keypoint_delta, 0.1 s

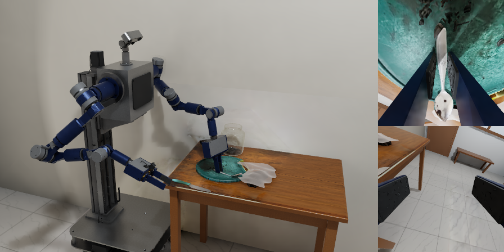R -103 752 1335, 87 38 -31, -21 -26 -94, 86. L 160 853 1659, 17 97 -18, 67 2 74, 15. Camera 875, 0 34 94, 100 0 0

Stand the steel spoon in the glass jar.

R500500500500500500500500500 L499489502490500490510501512
